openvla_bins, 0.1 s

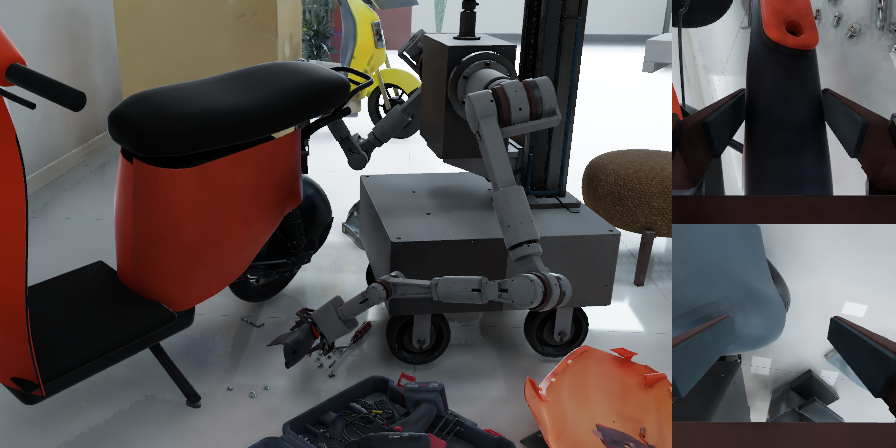R -102 -171 2315, 1 94 35, -10 -35 93, 78. L -84 287 1815, -54 43 72, 57 82 -6, 62. Camera 1016, 0 -94 -34

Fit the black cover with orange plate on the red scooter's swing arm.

128 128 128 128 128 128 254 114 121 136 131 125 142 68
